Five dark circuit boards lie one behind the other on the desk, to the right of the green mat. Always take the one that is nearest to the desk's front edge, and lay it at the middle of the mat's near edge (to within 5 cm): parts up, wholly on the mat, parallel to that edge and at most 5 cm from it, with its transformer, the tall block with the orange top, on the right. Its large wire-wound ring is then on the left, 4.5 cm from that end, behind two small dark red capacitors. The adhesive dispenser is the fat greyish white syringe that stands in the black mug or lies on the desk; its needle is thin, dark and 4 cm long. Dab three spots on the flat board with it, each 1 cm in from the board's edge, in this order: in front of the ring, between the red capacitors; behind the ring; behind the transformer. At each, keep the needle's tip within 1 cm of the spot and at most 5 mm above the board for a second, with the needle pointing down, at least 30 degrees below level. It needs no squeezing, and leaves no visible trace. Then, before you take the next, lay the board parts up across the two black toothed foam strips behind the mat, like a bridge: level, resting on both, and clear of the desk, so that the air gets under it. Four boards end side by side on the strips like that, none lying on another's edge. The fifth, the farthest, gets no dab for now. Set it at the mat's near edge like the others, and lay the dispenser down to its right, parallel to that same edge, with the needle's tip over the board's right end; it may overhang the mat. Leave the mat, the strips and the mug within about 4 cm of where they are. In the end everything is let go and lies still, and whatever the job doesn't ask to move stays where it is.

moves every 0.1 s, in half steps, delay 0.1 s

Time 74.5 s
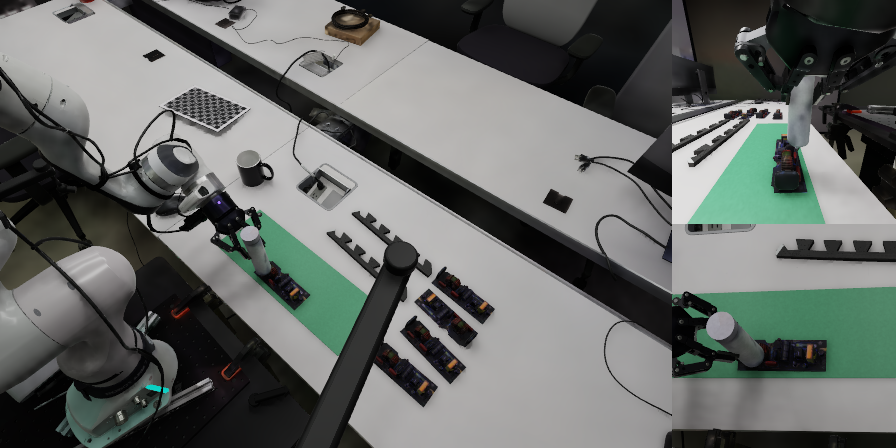C555 R450706369563554444567499575042e362575348

R498514500
R498514500
R498514502
R498514502
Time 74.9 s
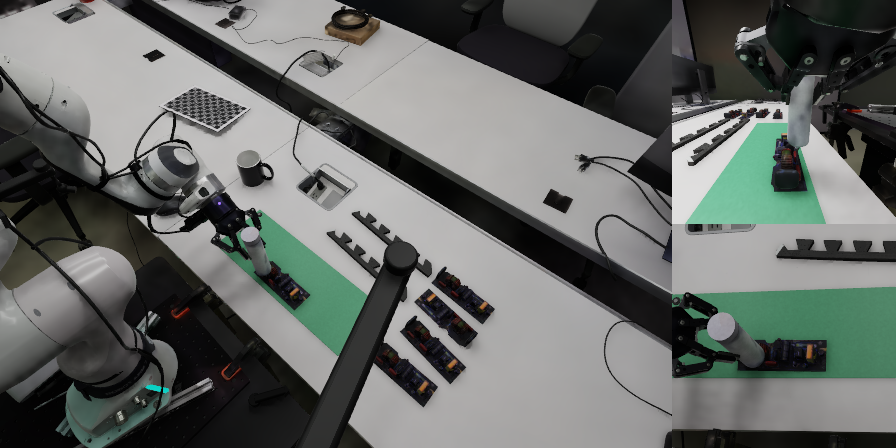C555 R450706368563554444567499575042e362576349

R498514502
R498514500
R498512500
R498510500
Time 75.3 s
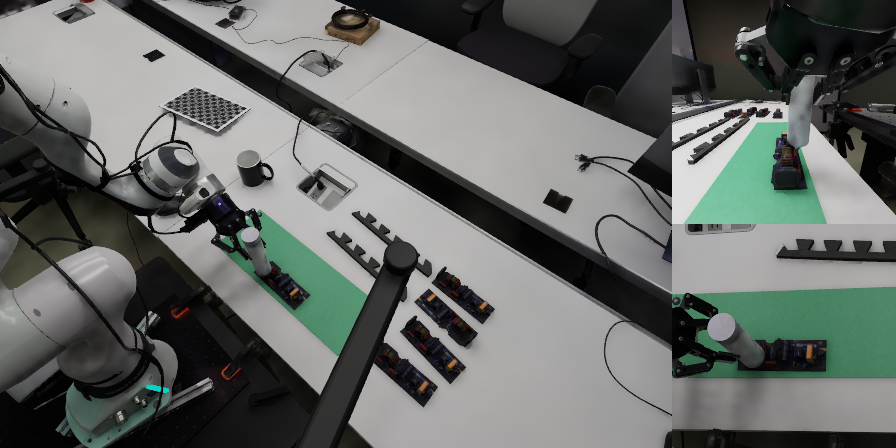C555 R450707369563554444567499575042e362576349

R498510500
R498510500
R500508500
R500504500
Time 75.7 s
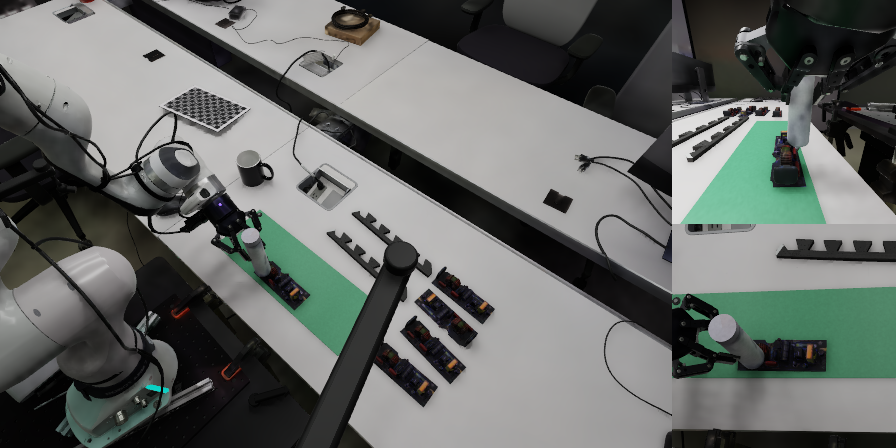C555 R450708369562555444567500574042e362576350

hold
hold
hold
hold
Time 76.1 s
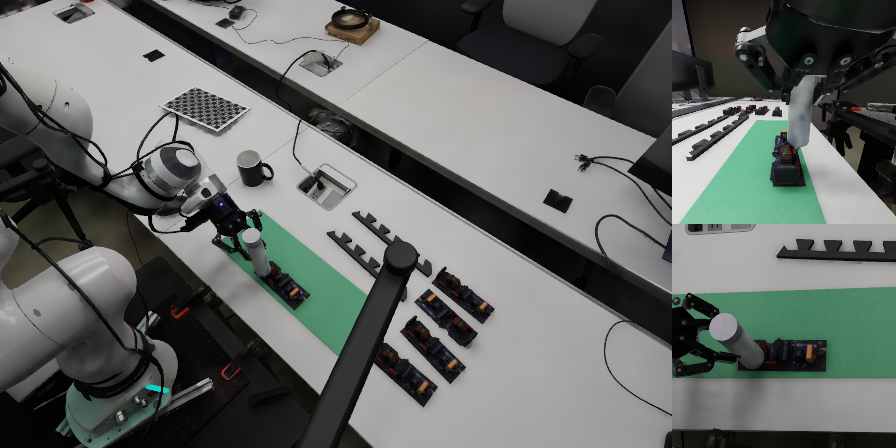C555 R450708369562555444567501574042e362576350

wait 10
R500496500
R500490500
R497480495
R494470491
R486454485
R480438476
R472424466
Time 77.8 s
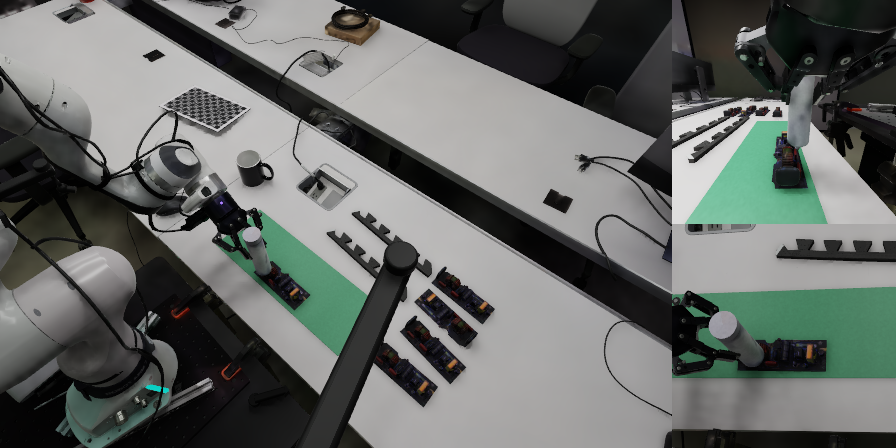C555 R450706369562556445567500574042e362576348

R465414457
R479414472
R494420489
R519436516
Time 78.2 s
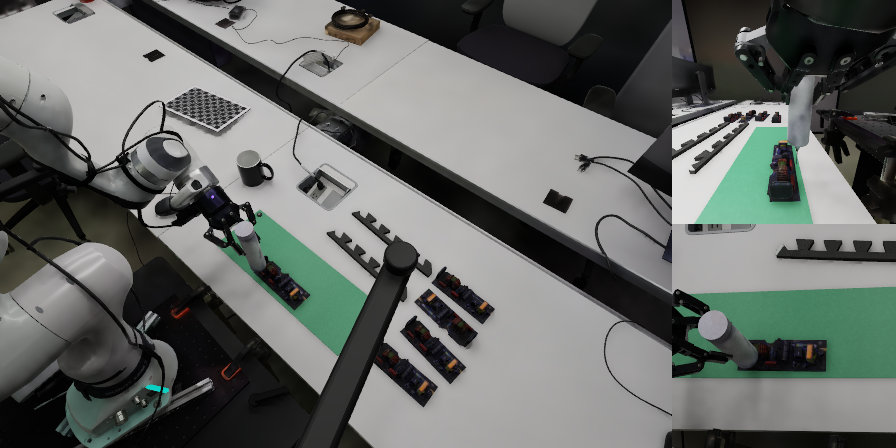C555 R448698367562556445567499575042e361570342

R542448536
R540458536
R551470546
R559482554494498497490
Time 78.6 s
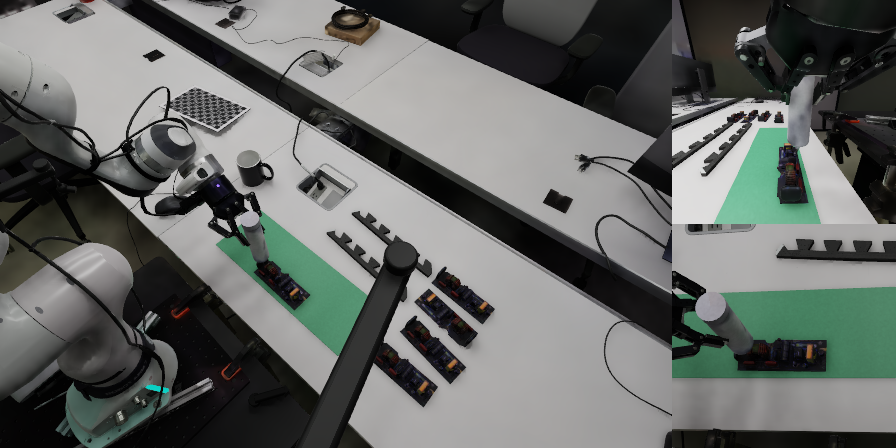C555 R452694372560559446567500574042e365567341

R551486546493498495490
R544504538493498495490
R535520533493498493490
R519538520493498493490
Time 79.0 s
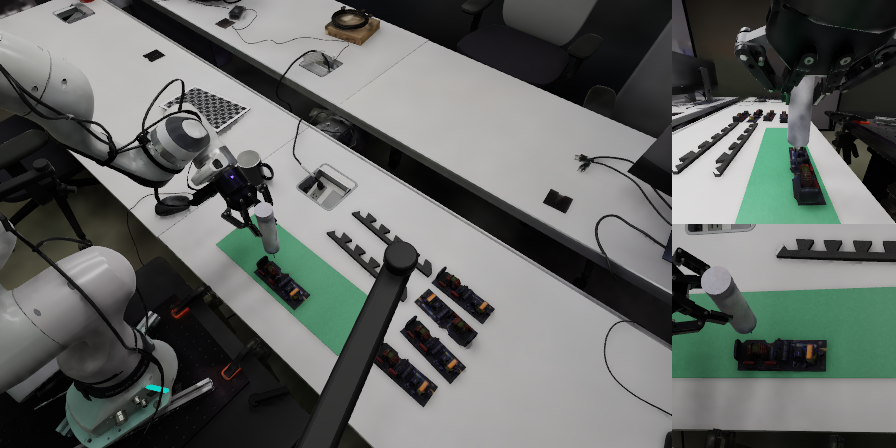C555 R458694378560559445567501574042e367570346

R509546508495498495490
R504536503495498495490
R500528498
R498522498
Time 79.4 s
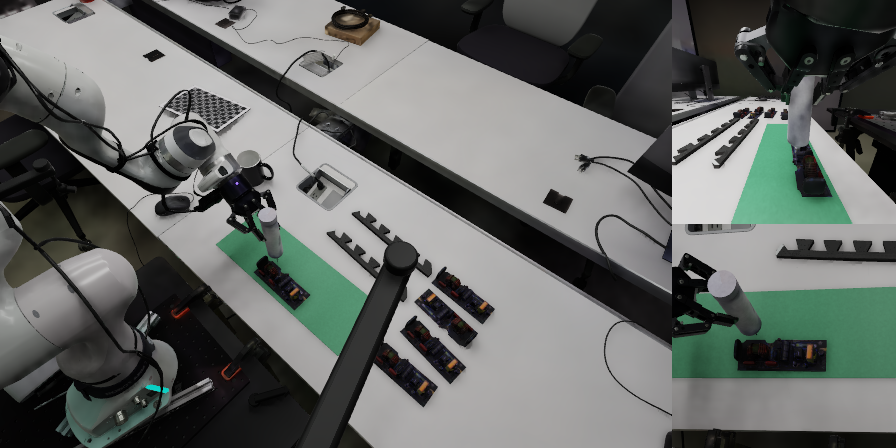C555 R459701379560557445567502575042e366576352

R500512500
R500510498
R500508498
R500506500
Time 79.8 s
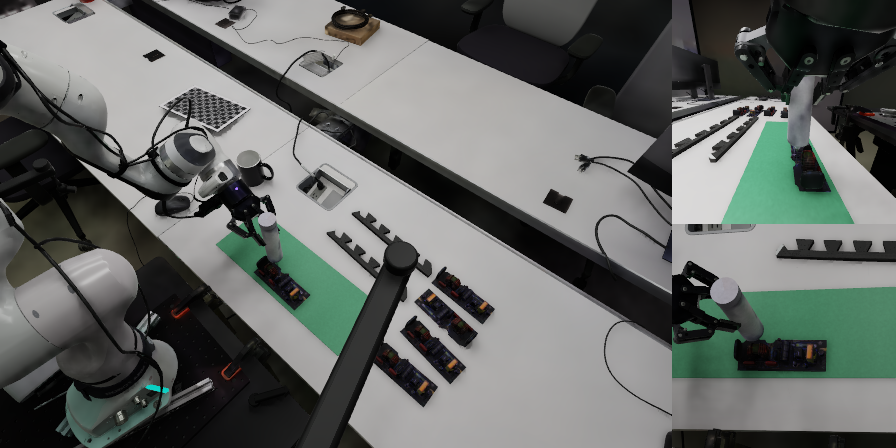C555 R458705378561557444566503575042e365579354

R498506498
R498506498
R498504498
R500504498503502494490
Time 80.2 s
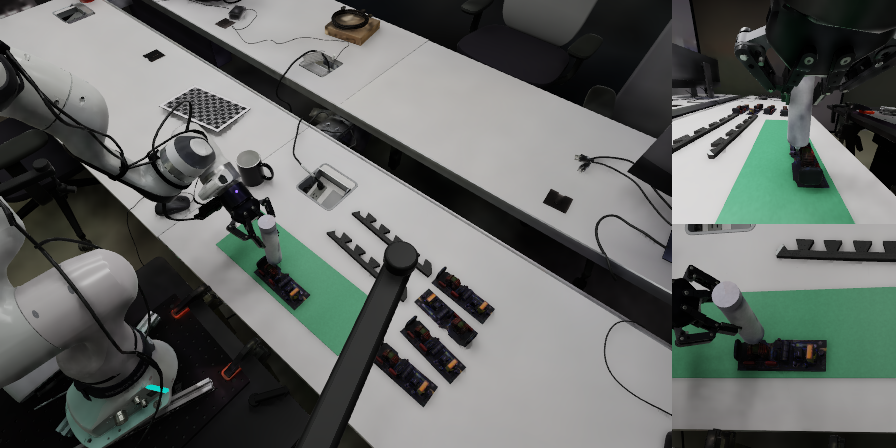C555 R457707377561557444566503575042e365580354

R500502498503502494490
R500500498503504494490
R501498496503504494490
R501500496503504496490
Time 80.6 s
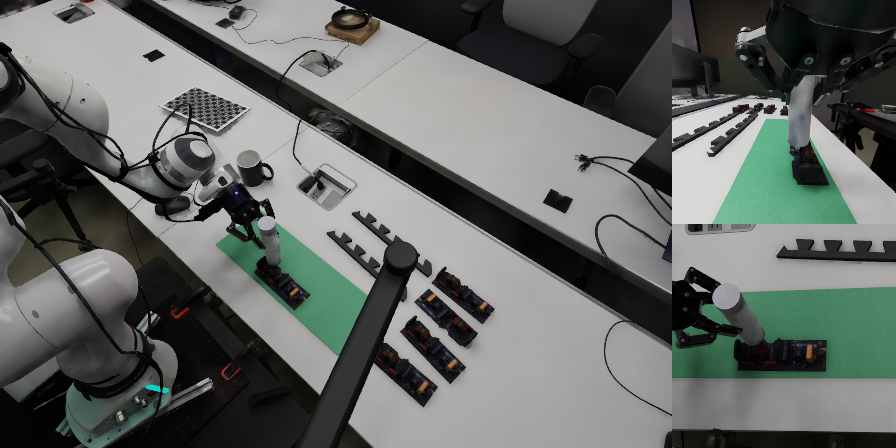C555 R457708377561557445566503575042e364581355

R499500496
R499502496
R499502496
R499502496
R499502496
R499502496
R499502496
R499502496
R499502496
R499502496
R499502496
R499502496
R499502496
R499502496
R499502496
R499502496
R498490498
R496480499
R506466501503504494490
R514454503503504494490
R534444490
R549440476
R560446458
R563458442
